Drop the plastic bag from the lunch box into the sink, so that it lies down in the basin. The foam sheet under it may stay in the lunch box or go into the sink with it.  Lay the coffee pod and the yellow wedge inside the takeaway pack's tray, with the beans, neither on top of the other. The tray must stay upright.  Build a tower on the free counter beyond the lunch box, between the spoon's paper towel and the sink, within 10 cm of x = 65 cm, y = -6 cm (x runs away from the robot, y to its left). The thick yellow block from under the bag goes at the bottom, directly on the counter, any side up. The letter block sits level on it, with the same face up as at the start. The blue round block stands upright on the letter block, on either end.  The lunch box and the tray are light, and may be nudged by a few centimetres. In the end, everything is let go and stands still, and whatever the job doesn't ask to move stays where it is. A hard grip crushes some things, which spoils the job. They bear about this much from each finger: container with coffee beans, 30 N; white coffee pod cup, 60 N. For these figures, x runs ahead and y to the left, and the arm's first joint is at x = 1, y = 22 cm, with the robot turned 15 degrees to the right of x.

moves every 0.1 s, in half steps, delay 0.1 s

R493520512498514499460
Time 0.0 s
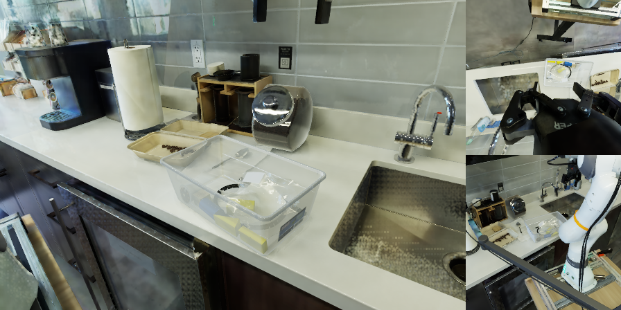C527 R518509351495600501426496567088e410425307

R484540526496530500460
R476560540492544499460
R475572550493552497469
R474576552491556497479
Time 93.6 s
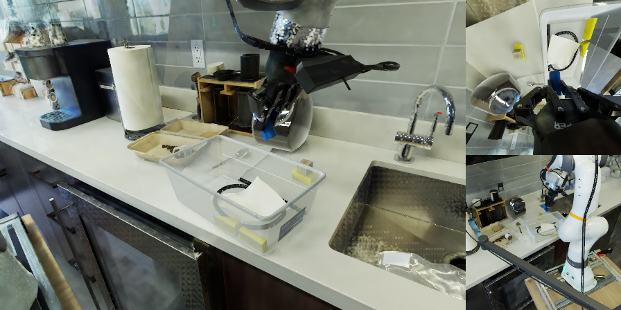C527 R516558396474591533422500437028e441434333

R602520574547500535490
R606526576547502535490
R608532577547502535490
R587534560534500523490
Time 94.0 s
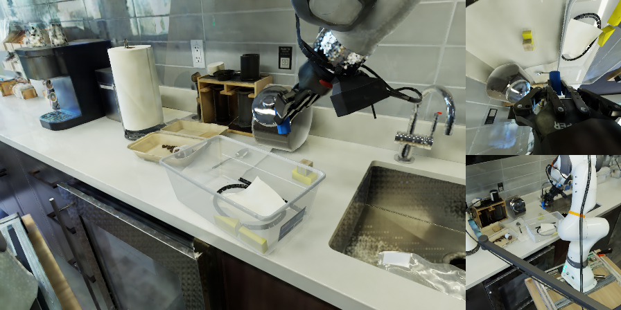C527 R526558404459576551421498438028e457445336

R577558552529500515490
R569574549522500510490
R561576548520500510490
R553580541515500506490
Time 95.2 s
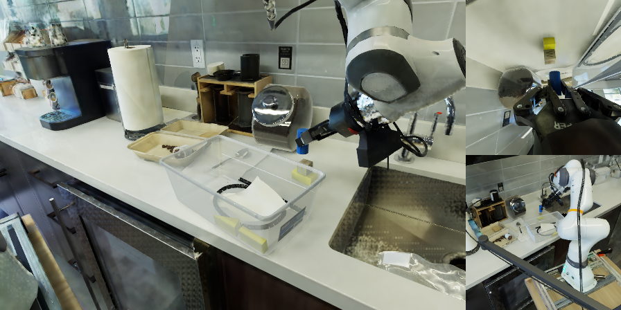C527 R540577414450562561422497438028e478471339

R518540509508502496490
R520540510506502496490
R520536510506502496490
R519532511506502496490
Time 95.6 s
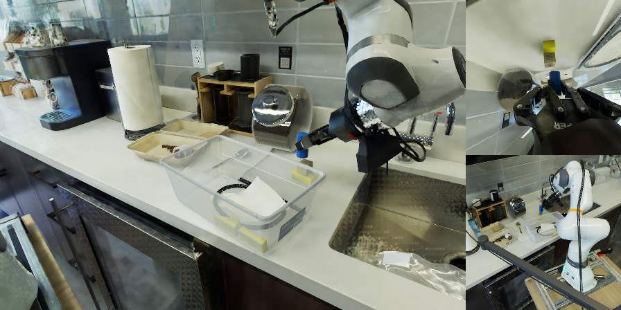C527 R540580414449561561422497438028e478473339

R519526511506502496490
R518524509506502496490
R518522509506504496490
R516522508506504496490
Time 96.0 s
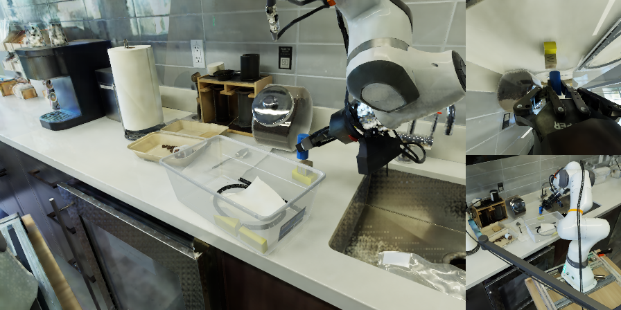C527 R540580414449561561422497438028e479474340

R515522506505502498490
R511518504
R509510503
R506502502
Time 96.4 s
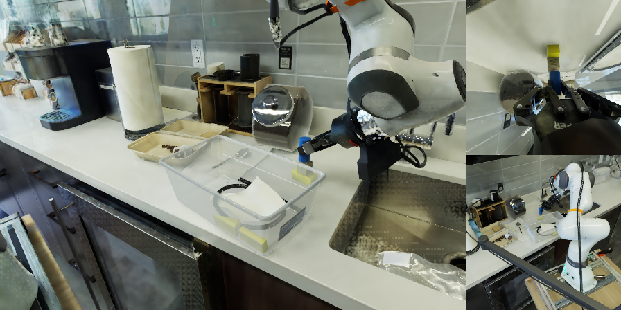C527 R541583415450560563421499438028e480477340

hold
R500496500
hold
R496498499
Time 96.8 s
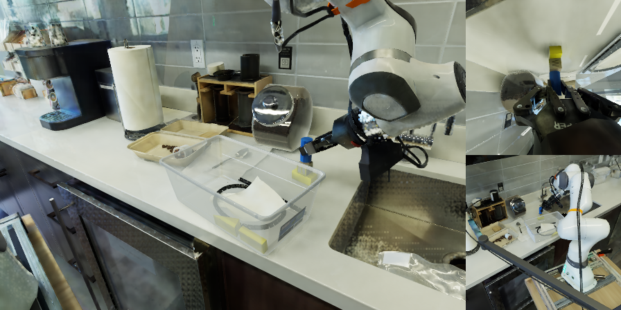C527 R542583416451560563421500438028e480478340

R496498499
R496498499
R496498499
R496500499
R496500499
R494504498498500499490
R492506499497502497490
R493506497
R493506497
R491502497
R493498495
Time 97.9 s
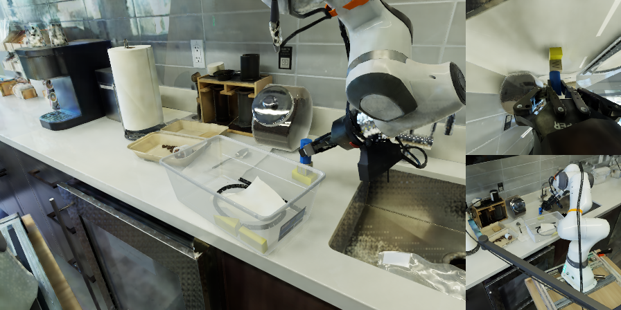C527 R542585416451561563421500439028e480478341

R493498495500500500524
R493498495500500500524
R494496493500500500524
R496494494501500498516
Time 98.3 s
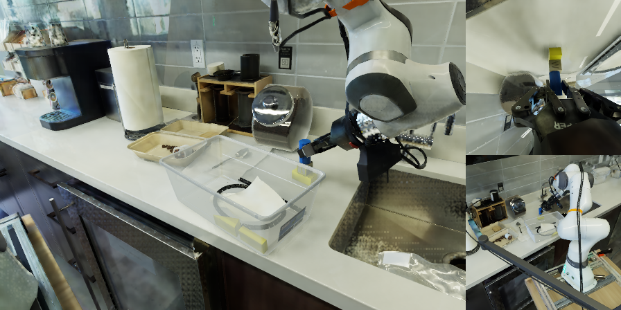C527 R542585416451561563421500439041e480477340

R512478479501500498507
R527462463
R535436453
R534414449501500503500
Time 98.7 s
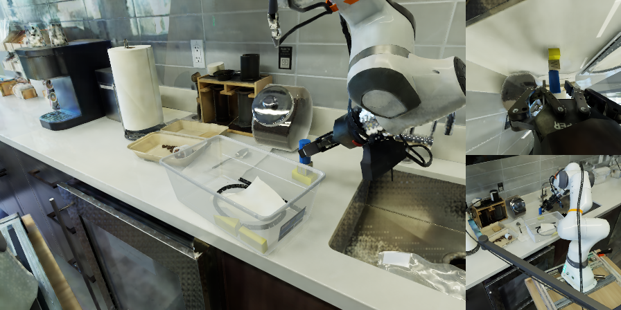C527 R543583414453562563421501439052e479476340

R521404461490512503500
R509404476480524503500
R483424483470534506468
R464444482464538504468
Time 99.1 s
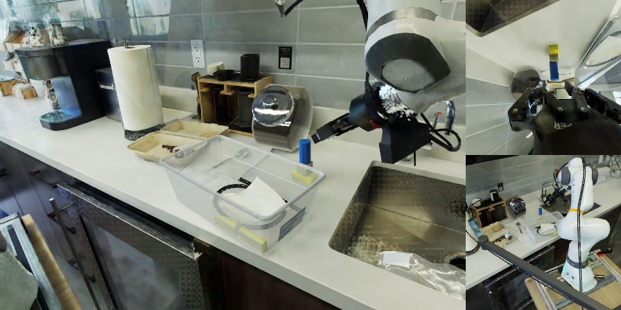C527 R549570408458564564416500446051e476467337

R445468475463542503471
R433480467461544502481
R425488459463546503490
R422490456463546503500
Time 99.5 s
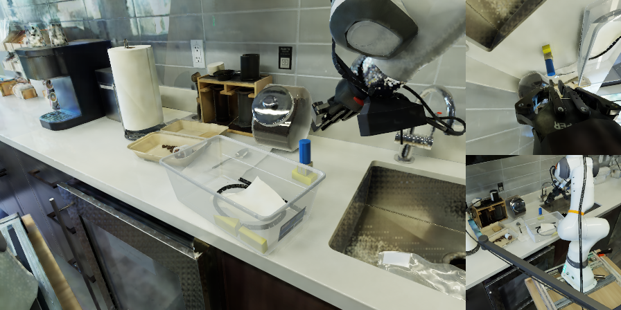C527 R545564405471575560407493464020e465453338

R421492454463546503500
R419492453463544503500
R420492451463544503500
R424492452461544501500
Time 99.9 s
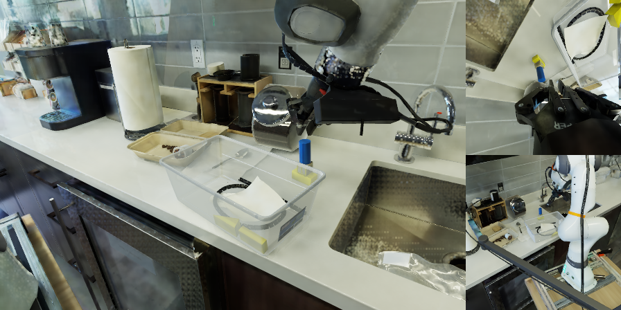C527 R535564399484584551401488488019e452441337

R426492453461544501500
R427490456464544499500
R430490459464544499500
R432492460464544499500
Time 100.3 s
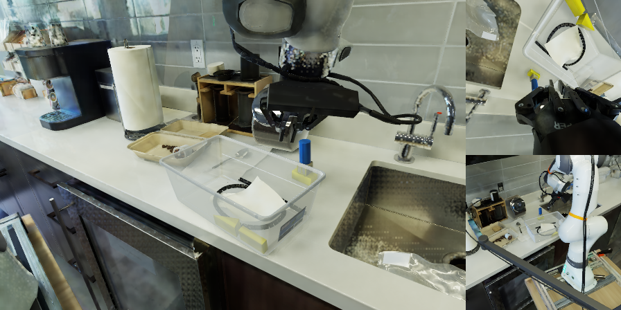C527 R526565392493592539401488510019e442435335

R436496461465544498500
R439500462465546498500
R441512463467546496500
R443524464467546496500
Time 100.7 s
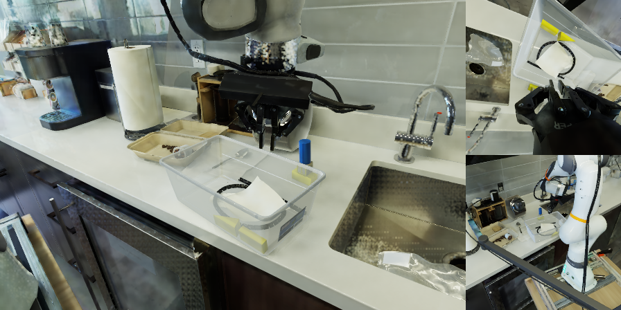C527 R514566385500598521407492535019e432430331

R456544469470540495500
R467562475474536495500
R479568482479530494500
R497552490484520496500
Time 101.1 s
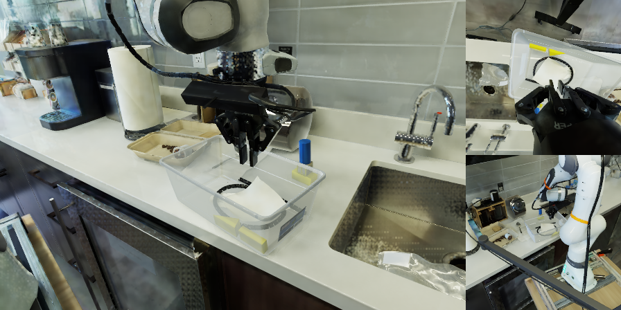C527 R504573379503600507415499553019e430429330

R510552497487516495500
R518550503489512496500
R520550503491510497500
R519550505491508497500
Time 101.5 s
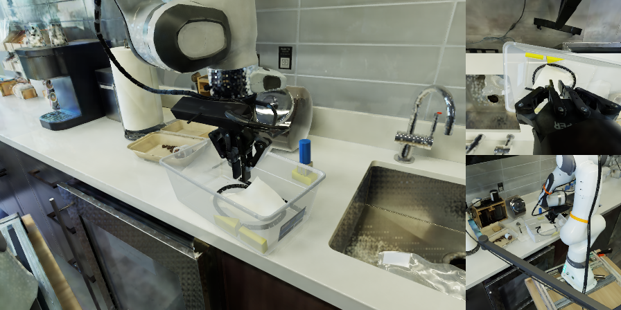C527 R501579376504600502419502559019e431430333

R521544508491506497500
R522538508493506497500
R522532510493504497500
R524530511493504495500
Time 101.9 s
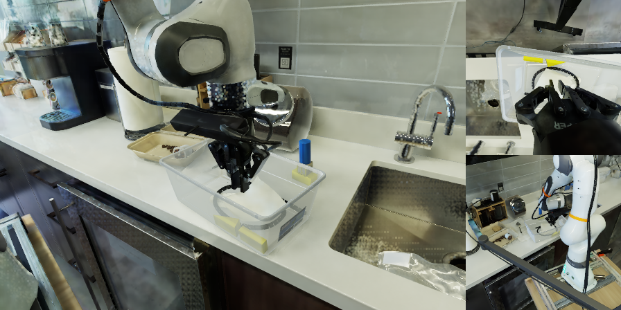C527 R500585375503600499421503561019e435432337

R523528513493504495500
R523528513493504495500
R523524513494504498500
R526518512494502498500
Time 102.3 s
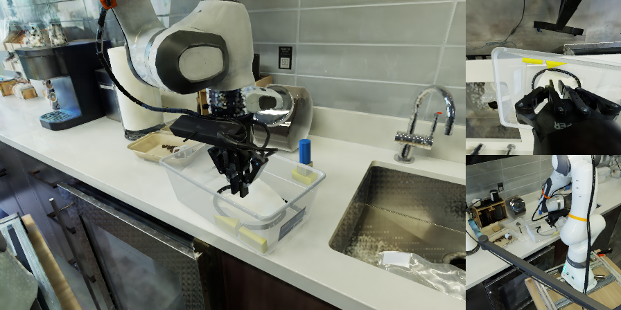C527 R500587375504600498422504562019e436433339

R527514514
R529510515
R529510515
R529510515
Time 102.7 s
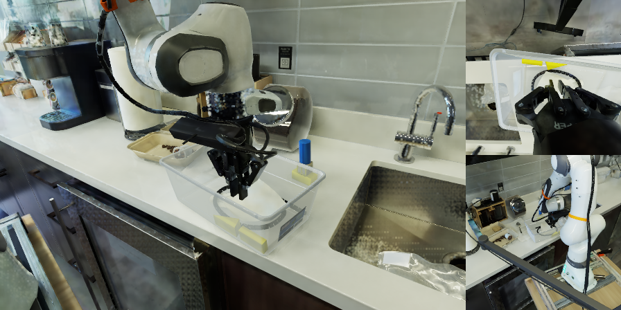C527 R499588375503600497422504562019e436434339

R527508514
R519508511
R512506507
R503502503
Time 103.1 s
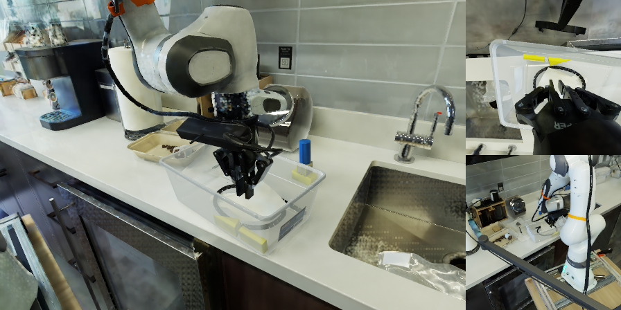C527 R503589376505600496422506563019e438435341

hold
R494496500
R494494500
R494494500
R494494498
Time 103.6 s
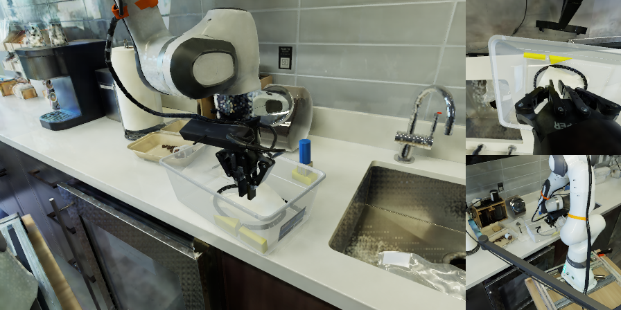C527 R504590377505600496422507563019e439436343

R494494498
R496494499
R496492499
R498494499
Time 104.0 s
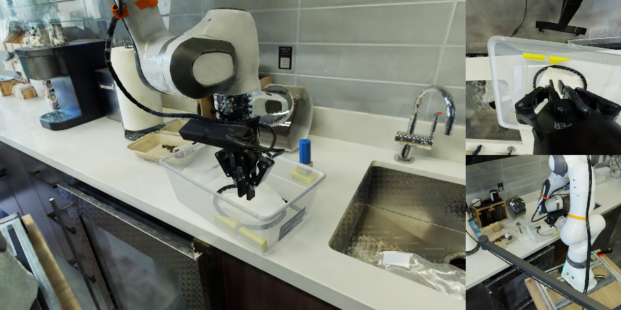C527 R503590377505600495422507563019e439436342

R498494499
R497498497
R497500497
R497502497
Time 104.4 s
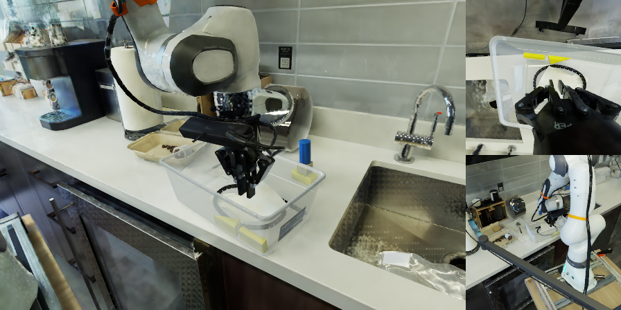C527 R503589377505600496422506563019e438436342

R497502497
R496502499
hold
hold
hold
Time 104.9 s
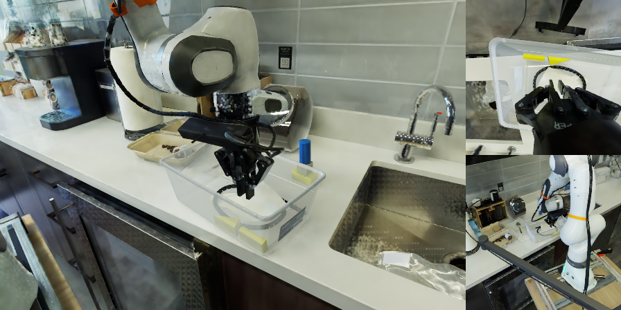C527 R503590376504600495422506563019e438435342

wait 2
R485506484
R469512469
R452520452501502498500
R445522441
R457522450
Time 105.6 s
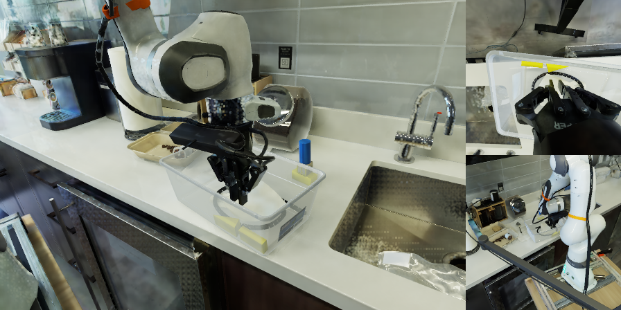C527 R498592372503600495422506563019e438435341

R473518464
R491516484
R504514495
R510518502
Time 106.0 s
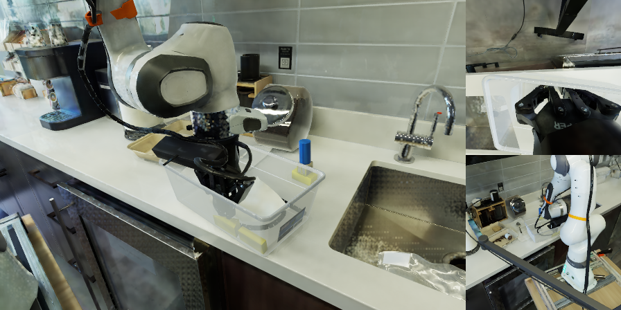C527 R492594367504600495423506563019e438435340

R510522502
R510526502
R510530502
R512526502501506498500
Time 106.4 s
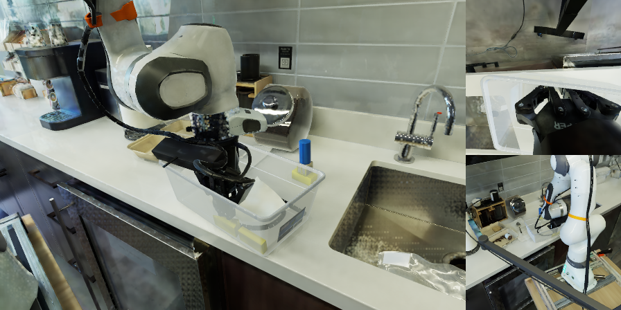C527 R492595367504600496423506563019e438435340

R514524503501512498500
R517520506501524498500
R520518510501534498500
R521516512501540498500
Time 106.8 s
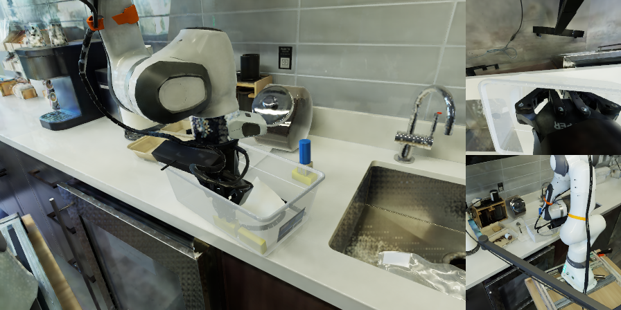C527 R492596367504600496427506568019e439435341

R524516515499542497500
R522516515498538499500
R521518512497536501500
R521518508496526500500
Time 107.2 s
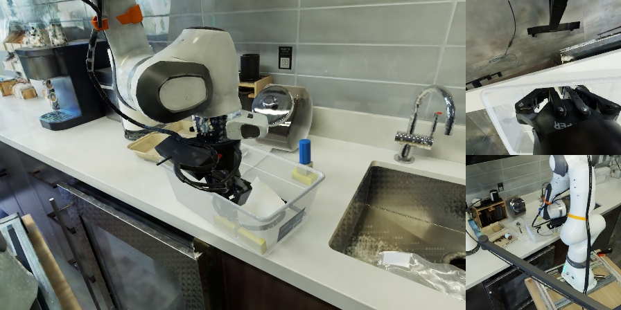C527 R494596368504600497440505580019e439436342

R519516505496520500500
R516516504496514500500
R513516505497510501500
R513498505494502504500
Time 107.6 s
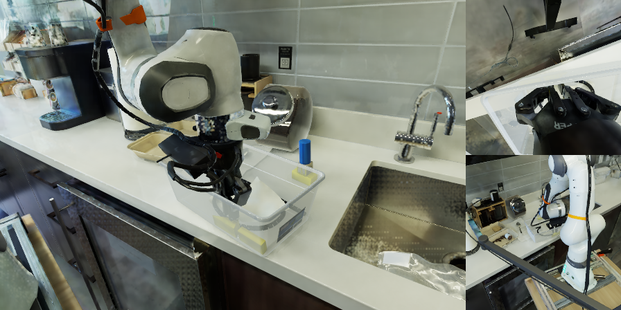C527 R495596369504600496448505585019e439436343

R512482507493496506500
R511478511488482515540
R506476513486470520540
R506478513484460526540
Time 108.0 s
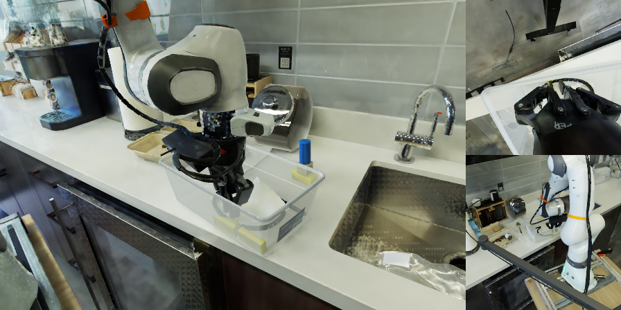C527 R495595369500600493446506584028e438436344

R506482513485454529540
R506488513485450529532
R506496513485448529523
R510504508488462521514
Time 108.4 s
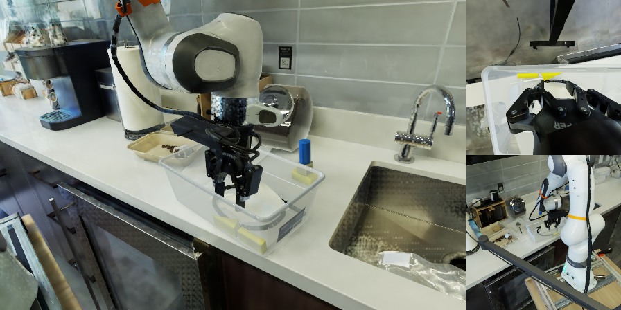C527 R493592372488598484429503571065e438436344

R514510503491476514505
R513514499493486506500
R512514496496490505500
R511512498497492503500
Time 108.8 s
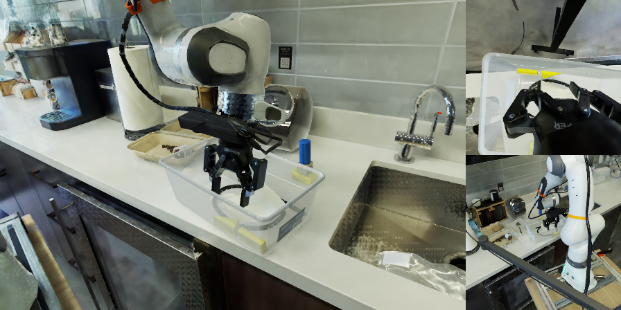C527 R493591373484597480422501563074e440438346

R511508498497492503500
R511506500499494502500
R506506500
R502504501
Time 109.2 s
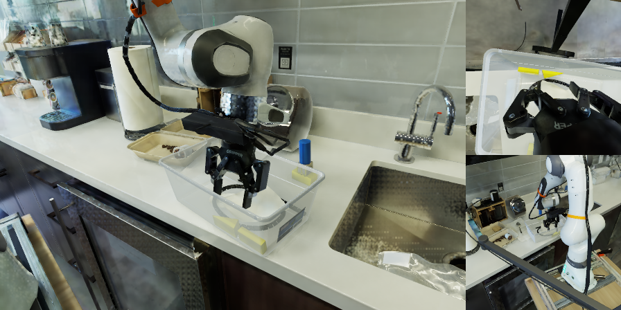C527 R495592372483596478421500561074e441439347

R500502500
hold
hold
hold
R498498495505502491460
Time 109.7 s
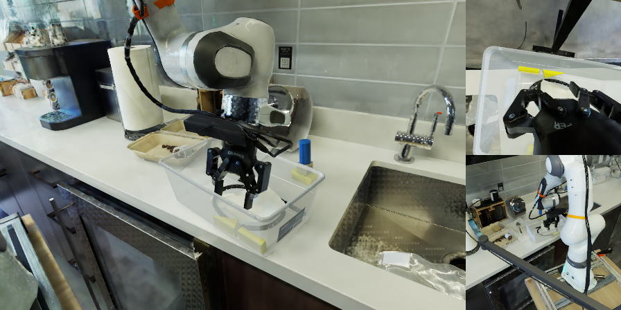C527 R495593372483596478420500560074e441439347

R497498490513504483460
R496500483520506475460
R489498472525508469460
R482492468527508467469
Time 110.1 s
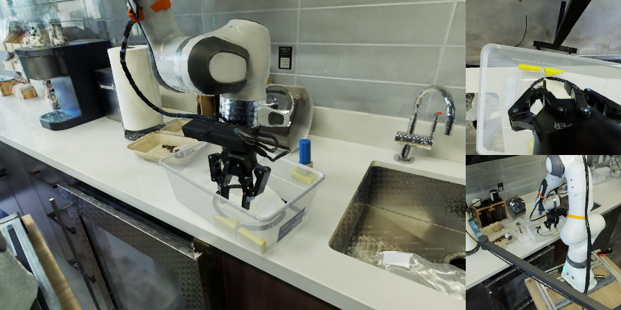C527 R497595372490598483420502560046e441439346

R478486468527508467479
R477488476519508477489
R480494484514506486500
R485498490510506491500
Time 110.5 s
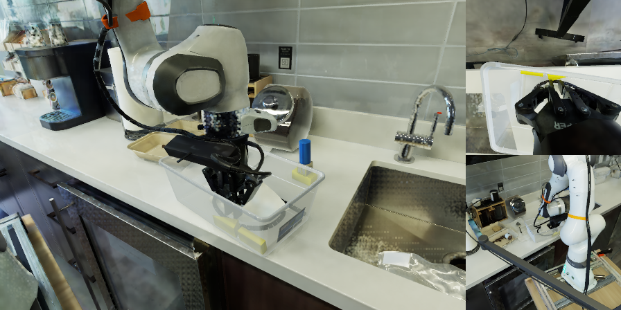C527 R495596369502600493421506562020e440436343

R489504494507506494500
R491502497506506496500
R491506497504506495500
R493510497504506495500
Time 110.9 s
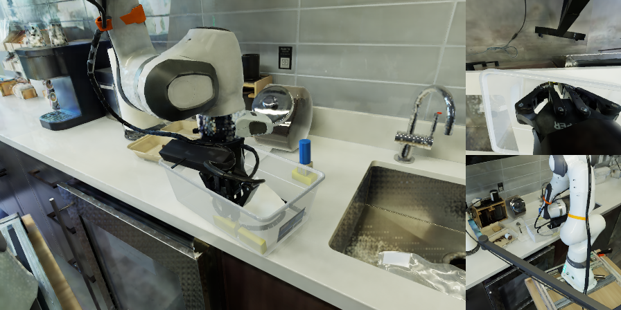C527 R495596368503600494422506562020e440436342

R493512497504506495500
R491514497503506497500
R491514497503506497500
R491514495503506497500
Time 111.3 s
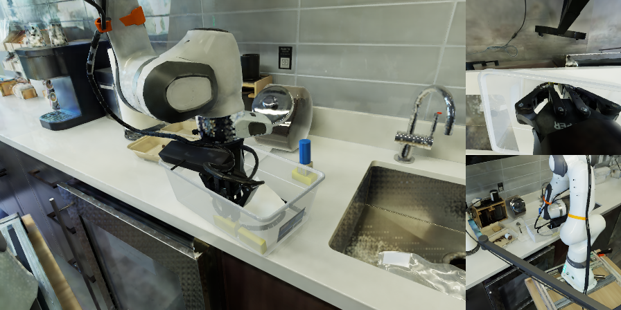C527 R495597368504600495422506562020e440436343

R491512495503506497500
R489512494503506499500
R489512494
R489512494
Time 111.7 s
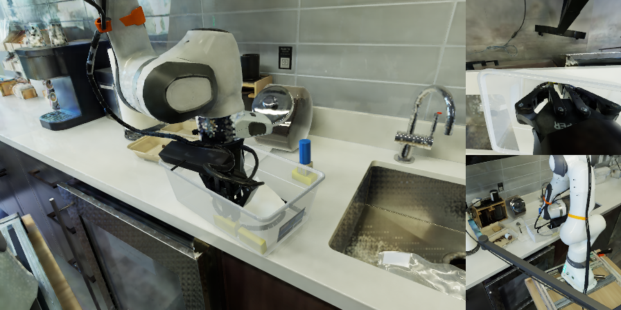C527 R495597368504600496422506562020e440436342

R489512494
R489512494
R489512494
R489512494
R489512494
R489512494
R489512494
R490502492
R490490492
R489490489
R486490486
R486492486
R486492486
R485494488
R487494489
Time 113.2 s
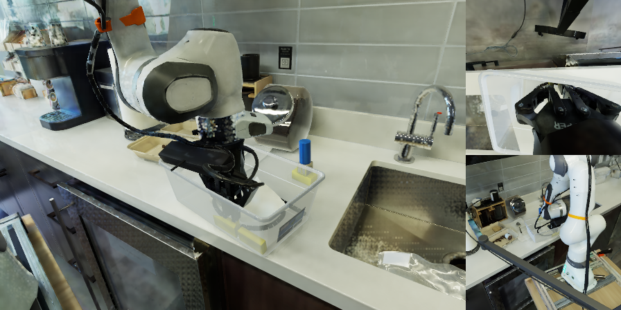C527 R495597368504600496422506562020e440436342

R486498491
R486502491
R486506491
R488510491
R488510491
R488510491
R488510491
R488510491
R488510491
R488510491
R488508491
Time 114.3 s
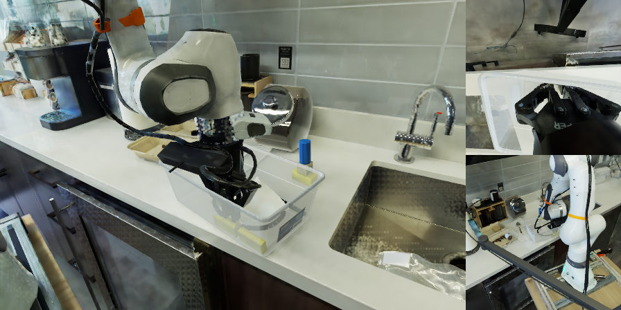C527 R495597368505600497423506564020e440436342

R488508491
R488508491
R488508491
R488508491
R488508491
R488508491
R488496491
R486482491
R485484488
R484486486
R486488491
R491490495
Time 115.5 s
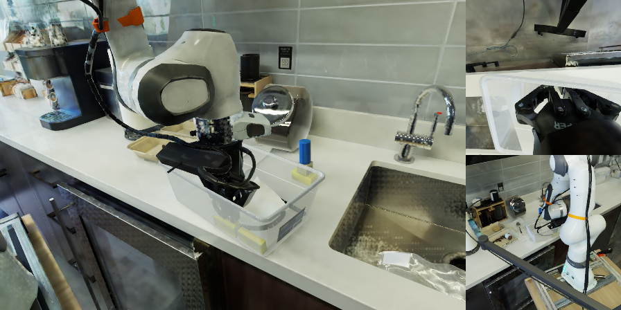C527 R494597367505600497423506564020e440436342

R493490497
R493490497
R493490497
R493490497
R493490497
R493490497
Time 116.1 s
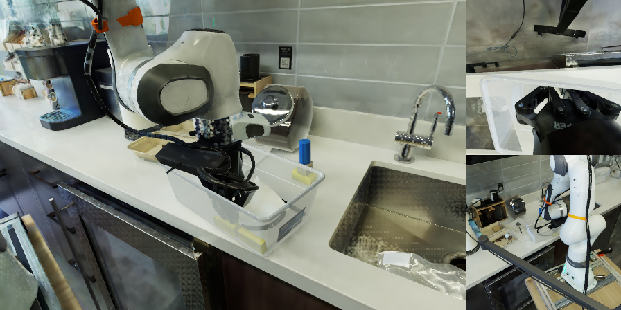C527 R494597367505600496423506564020e440436342

R496490500
R499490502
R501492503
R501496503
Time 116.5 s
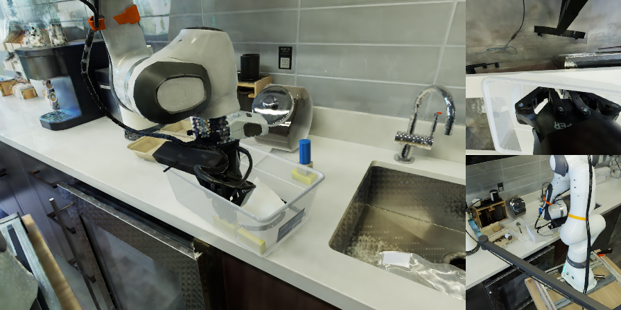C527 R493596366504600496423506564020e439435341

hold
hold
hold
hold
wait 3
